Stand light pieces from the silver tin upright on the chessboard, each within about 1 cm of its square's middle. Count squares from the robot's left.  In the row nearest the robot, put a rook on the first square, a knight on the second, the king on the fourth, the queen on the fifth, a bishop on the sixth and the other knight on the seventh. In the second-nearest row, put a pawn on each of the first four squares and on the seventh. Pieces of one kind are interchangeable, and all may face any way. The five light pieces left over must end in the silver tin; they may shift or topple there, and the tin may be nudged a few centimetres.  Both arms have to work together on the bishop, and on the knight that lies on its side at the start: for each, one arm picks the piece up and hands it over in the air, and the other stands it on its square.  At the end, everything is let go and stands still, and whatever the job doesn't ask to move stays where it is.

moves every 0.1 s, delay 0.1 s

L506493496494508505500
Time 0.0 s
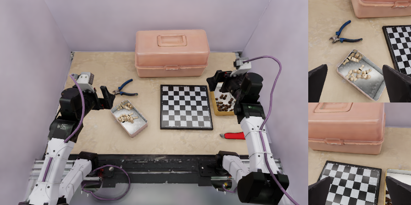C561 R572672379474527593596515523089 L447675356528537588595476480090

L511485492488517511500
L521490484480532523500
L530499476475544532500
L530530469475544534460
L524553465477539532460
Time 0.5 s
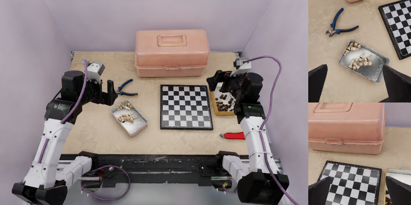C561 R572672379474527593596515523089 L456673356541564565588491454079

L507565469485525522460
L497561480494513513484
L493561491499506507488
L496551501504503503500
L500540509508502500500
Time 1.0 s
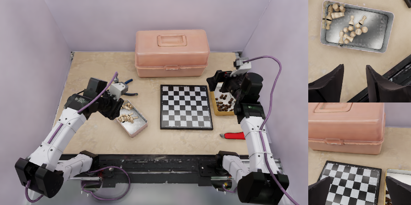C561 R572672379474527593596515523089 L457701344538583540577496436036

L502536514509501498500
L503529514509501498500
L503523514509500498500
L503510514509500498500
L502503513508500498500
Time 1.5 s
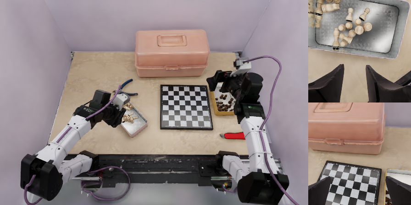C561 R572672379474527593596515523089 L457717345538582542576497436036

L501496511507500498500
L501495509506500499500
L500496506504500499500
L499497505503500500500
L499497504
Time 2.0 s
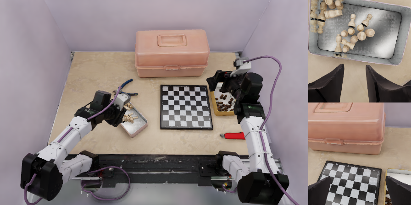C561 R572672379474527593596515523089 L458717347539580545577498436036

L499497503
L499497503
L499498503
L499498502
L499498501
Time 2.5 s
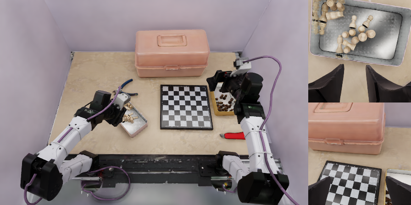C561 R572672379474527593596515523089 L458716347539580546576499435036

hold
hold
hold
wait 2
L500496502499508500500
L501492505499515501500
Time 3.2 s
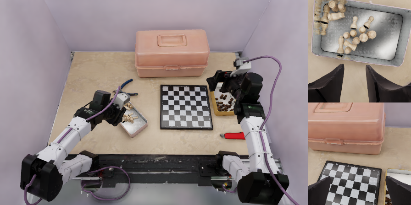C561 R572672379474527593596515523089 L458716348539579547576501435036

L503488511498534503500
L509483516497552504500
L512489518497569505485
L513498515496579506485
L514509506496580505489
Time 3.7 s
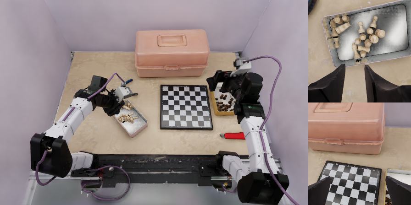C561 R572672379474527593596515523089 L456712360548585521534504406021

L513515500496576504500
L510516491496559500500
L509515487496543498500
L509509482496526497500
L509503485496515496500
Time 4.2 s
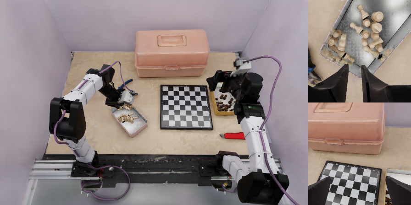C561 R572672379474527593596515523089 L458720364545588488469504405021

L509499488495508496500
L508499487494505497500
L508499487493503497500
L508499487493502497500
L508499487492502497500
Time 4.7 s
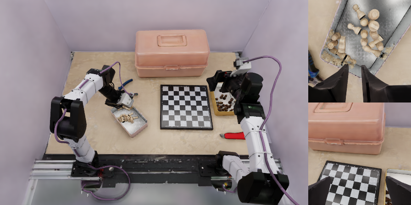C561 R572672379474527593596515523089 L458720364545588488463506407021

L507499488493502497500
L506499491495501498500
L503498494497500499500
L502498498
L501498500
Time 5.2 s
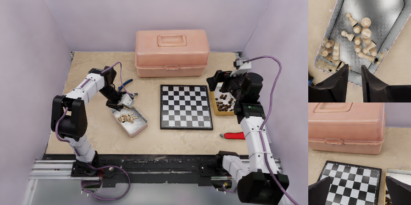C561 R572672379474527593596515523089 L460720361547586481462501408021

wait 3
L500503500
L501506499
L502513497501500500500
L503520496
L503526494
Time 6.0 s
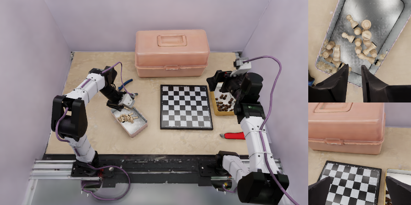C561 R572672379474527593596515523089 L460721360547586481461501408021

L503526496
L503523499
L503521501
L502519501
L502519500
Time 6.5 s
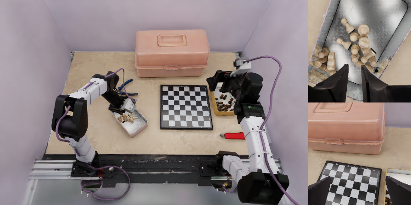C561 R572672379474527593596515523089 L462728359547586482461502408021

L501518499
L500516498
L500516498
L500516497
L500514497
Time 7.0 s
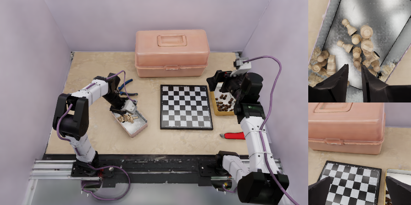C561 R572672379474527593596515523089 L462731359547586482461503408021

L500512496
L499509497
L499508496
L498508496
L498509496
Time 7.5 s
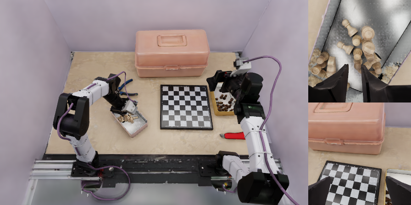C561 R572672379474527593596515523089 L463732359547586483461503408021

L498507496
L499505498
hold
hold
hold
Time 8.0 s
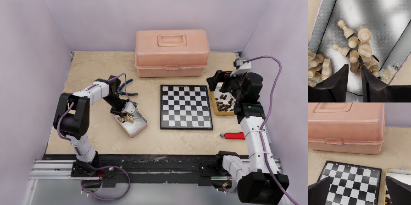C561 R572672379474527593596515523089 L462734359547586482462502408021

hold
hold
L499500500500500500485
L499500500500500500485
L500500500500500500491
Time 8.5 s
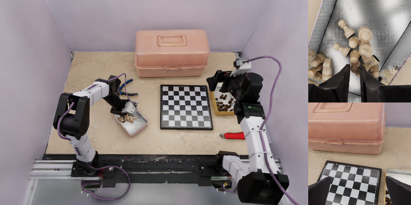C561 R572672379474527593596515523089 L462734359547586482462502408010

hold
hold
hold
R511495492495501498500 L499495500
R523490484490502495500 L499491500
R548489466477505490500 L498481500
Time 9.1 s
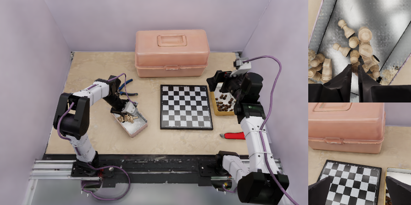C561 R575671377476530592597515520089 L462734359547586482462502408010

R566494450467506487500 L497470500
R574523436456506486500 L496458501
R573553425448505489500 L496449503
R551574429451502495500 L495447502503501499500
R534574439458499498500 L494449500
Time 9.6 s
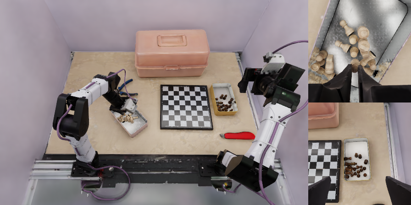C561 R610672361502567574600501496089 L462725359547586481462500408010

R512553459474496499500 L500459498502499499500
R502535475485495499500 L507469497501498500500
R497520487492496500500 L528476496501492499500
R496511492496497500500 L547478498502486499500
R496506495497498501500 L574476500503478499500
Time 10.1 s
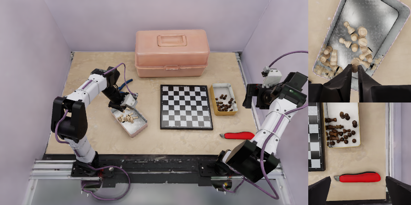C561 R613685352502581559600499498089 L465718357546586480464497407010

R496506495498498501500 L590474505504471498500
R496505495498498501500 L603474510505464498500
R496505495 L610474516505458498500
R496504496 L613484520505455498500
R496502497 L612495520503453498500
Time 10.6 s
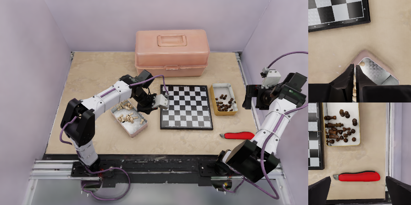C561 R613686351501582557600499500089 L506713352549587493492496400004

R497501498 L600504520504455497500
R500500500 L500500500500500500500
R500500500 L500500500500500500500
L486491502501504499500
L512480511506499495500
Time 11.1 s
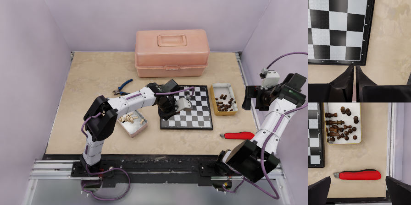C561 R613687351500582557600499501089 L518721350542591496511490401004

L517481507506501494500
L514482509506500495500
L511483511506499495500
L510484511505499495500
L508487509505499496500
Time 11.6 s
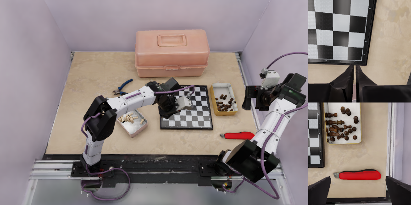C561 R613687351500582557600499501089 L521719350544590496509492401004

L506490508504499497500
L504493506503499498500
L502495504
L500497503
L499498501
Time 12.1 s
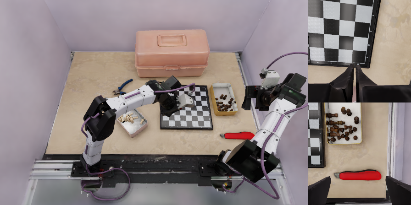C561 R613686351500582557600500501089 L523717352547588499510494401004

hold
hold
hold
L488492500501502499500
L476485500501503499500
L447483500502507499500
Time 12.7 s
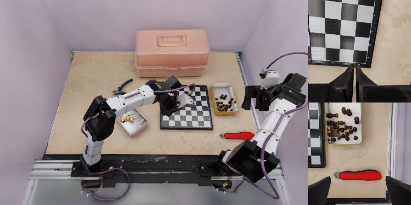C561 R613686351500582557600500501089 L522716352547588500509496401004

L420486499502510499500
L395497497502514499522
L387506495501517499522
L397517491500520499517
L410525488499522498500
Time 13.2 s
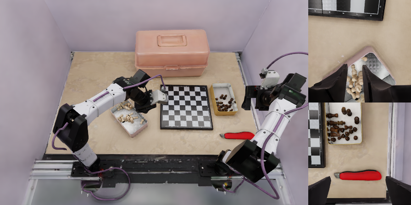C561 R613686351500582557600500501089 L484710356549587505505503400025

L440530484498520498500
L463531481496518497500
L487523482496515497500
L499516483496512496500
L502511486495508496500
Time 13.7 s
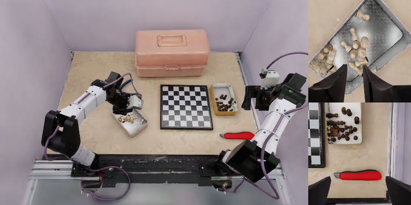C561 R613686351500582557600500501089 L467718355548587500490505401025

L502510486494505497500
L501509487494503497500
L501509487494502498500
L501509487494502498500
L500508488494502498500
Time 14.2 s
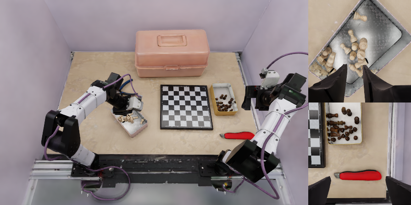C561 R613686351500582557600500501089 L468718354549587498488505401025

L500505492496501498500
L500504494497501499500
L499503495
L499502497
L499502498
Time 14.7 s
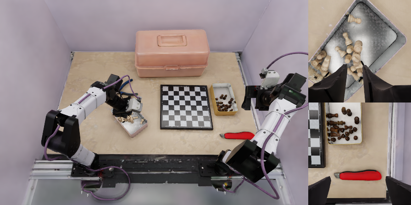C561 R613686351500582557600500501089 L468719352552585495486503401025

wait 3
L499504500
L499507500499499501500
L500513501
L500515502499499501500
L501513504
L502511507
